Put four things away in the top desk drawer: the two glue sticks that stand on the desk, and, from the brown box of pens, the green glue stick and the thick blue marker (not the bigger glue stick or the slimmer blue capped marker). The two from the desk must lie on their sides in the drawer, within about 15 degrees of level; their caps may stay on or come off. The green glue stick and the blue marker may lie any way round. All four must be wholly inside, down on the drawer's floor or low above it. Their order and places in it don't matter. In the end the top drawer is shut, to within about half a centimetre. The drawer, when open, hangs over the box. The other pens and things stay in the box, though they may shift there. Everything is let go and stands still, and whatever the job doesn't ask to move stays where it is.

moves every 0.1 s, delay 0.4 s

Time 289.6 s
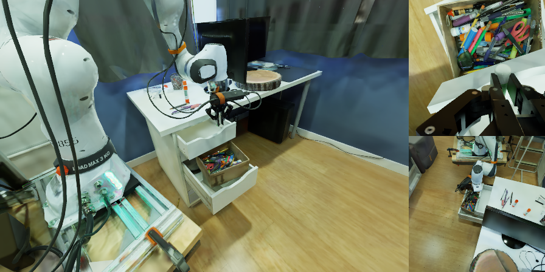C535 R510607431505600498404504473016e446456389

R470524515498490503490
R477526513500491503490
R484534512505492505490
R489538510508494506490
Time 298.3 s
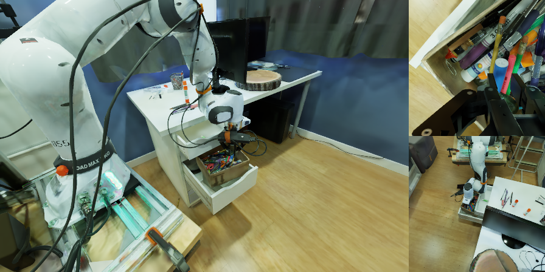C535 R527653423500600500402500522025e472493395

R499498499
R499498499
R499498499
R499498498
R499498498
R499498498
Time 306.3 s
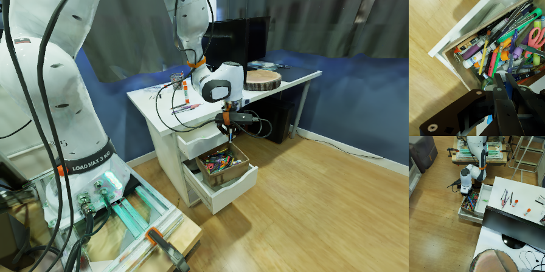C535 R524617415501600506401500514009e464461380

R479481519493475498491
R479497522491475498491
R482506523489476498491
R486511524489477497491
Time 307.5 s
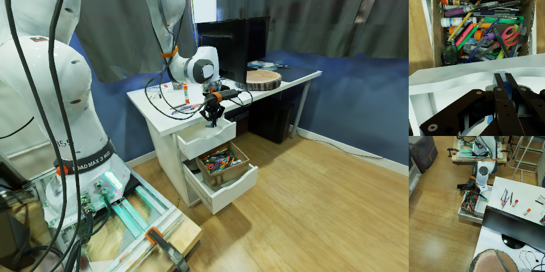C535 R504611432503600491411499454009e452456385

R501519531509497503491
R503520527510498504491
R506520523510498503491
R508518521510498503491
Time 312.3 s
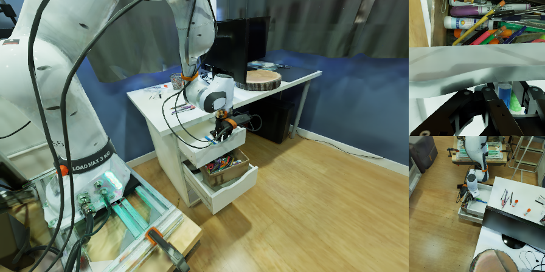C535 R516634423497600505415500448030e474473381

R482433510502497503500
R477423512504496505500
R475418511504496505500
R479438501502497504500
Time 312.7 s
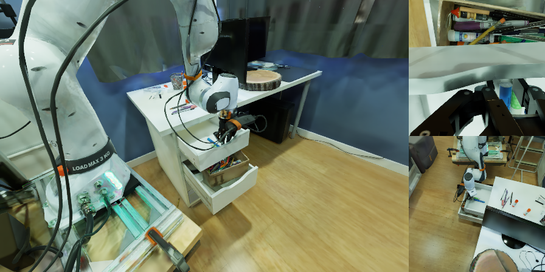C535 R518630422498600506415502448030e474469376

R483461492500498503500
R486482487498499502500
R488494486498499502500
R490498488498499502500
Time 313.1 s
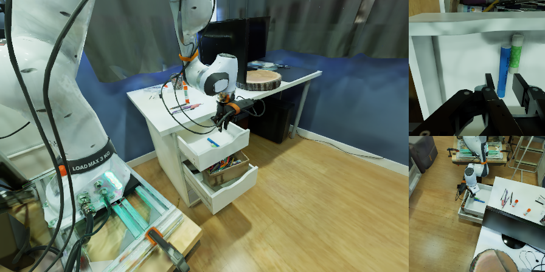C535 R515610431494599513416502445030e469459370

R492497490
R494495492
R496494495
R497495497
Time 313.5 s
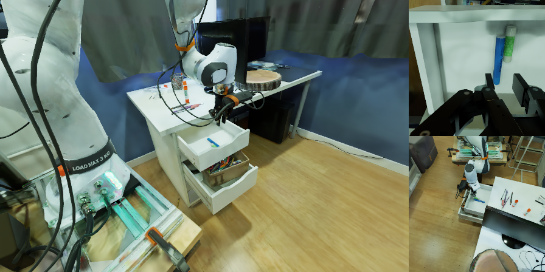C535 R513607429494599513417502444030e466454367

R499497499
hold
hold
hold
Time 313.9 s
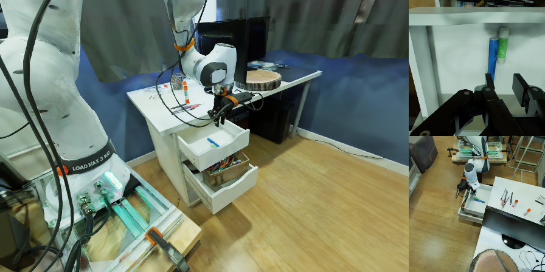C535 R511606427492599512417500444030e465454366

hold
hold
hold
hold
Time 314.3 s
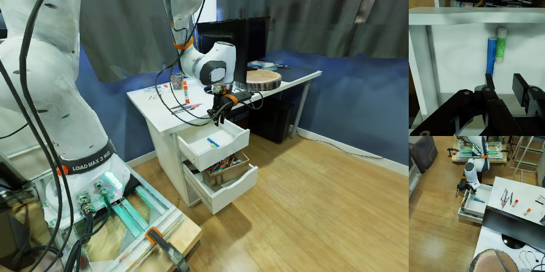C535 R511605427492599511417500444030e465453366

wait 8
R502500501
R502500501
hold
hold
hold
hold
R490488517504500503536
R480476535508499506536
R472465550511498508532
R468458554512497509523
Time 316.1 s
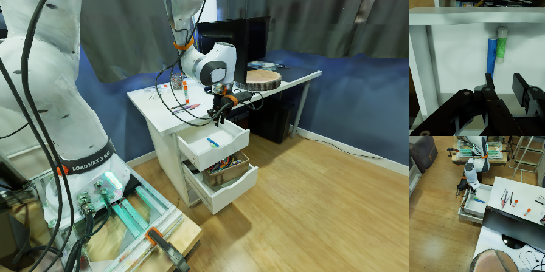C535 R511605427492599511417500444030e465453366

R467455553512497510514
R466454551512496510505
R469461545512496509500
R472468540511496508500
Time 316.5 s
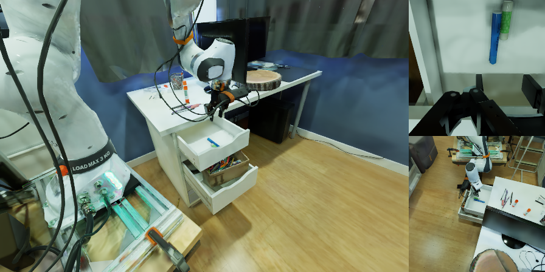C535 R505599441486597522417500444060e465452364

R474475536510497508500
R481484524507497506500
R481489527508497507500
R479492531510497509500
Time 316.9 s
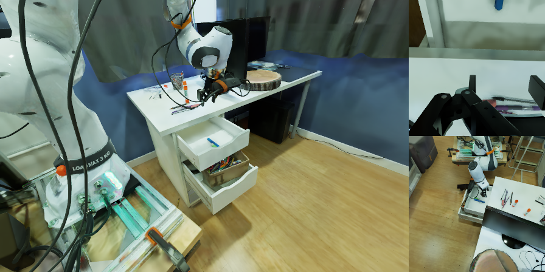C535 R496587457477591534418501443065e464451362

R476492538512497510500
R482495529509497508500
R482498532511497509500
R481501536512497510500
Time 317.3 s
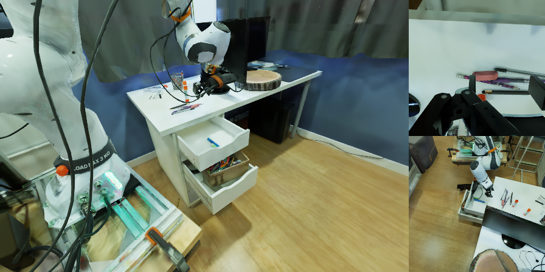C535 R490582466471586541418501442065e466452361

R479501539514497510500
R478505543515497511500
R480508543516498511500
R483510541515499510500
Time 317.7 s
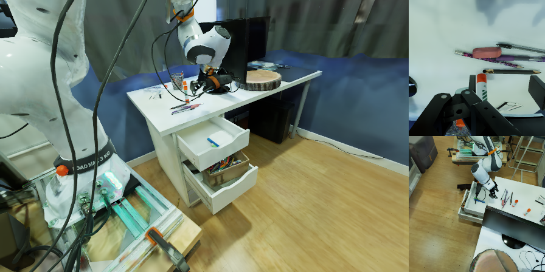C535 R485581475463579549420499441065e472457361

R488509531512500508500
R490508526510500506500
R491506523509500505500
R491505522508499504500
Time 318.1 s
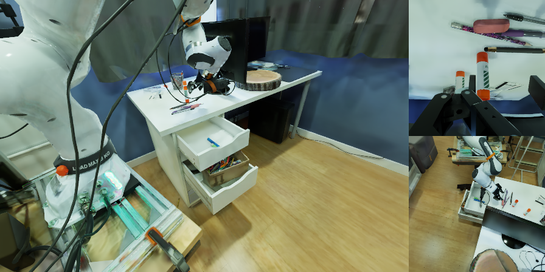C535 R479582486454567558421499438065e480466361

R491505519507499503500
R492504517506499503500
R492504515506499502500
R492503514505499502500
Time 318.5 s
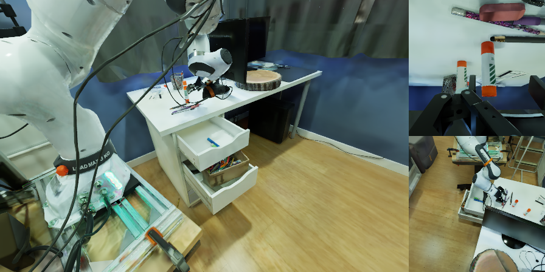C535 R476585492449559563421498438065e486476362

R492503513505499502500
R492503512505500502500
R492502510504499501500
R494502507
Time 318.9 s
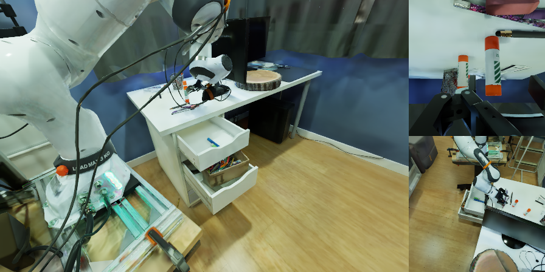C535 R475586496447554566422498438065e489482362

R495501505
R495500503
R495499502
R494499502
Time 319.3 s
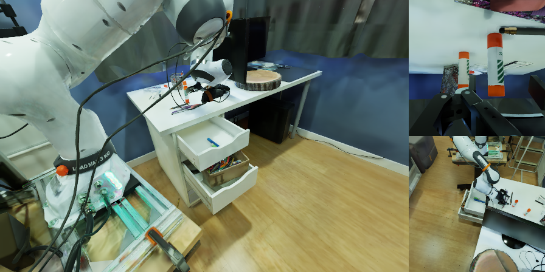C535 R474587498446550567422499438065e491486362

R495499501
R496501500
R497502499
R497503499
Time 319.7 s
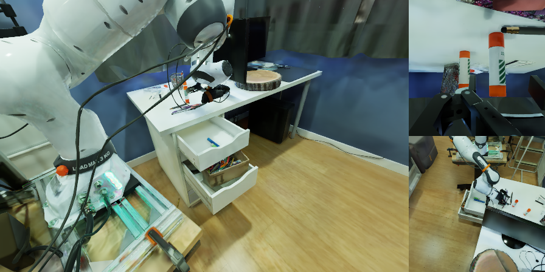C535 R474587499445549568422499438065e491487362

R498502499
R499501500
R500501500
hold
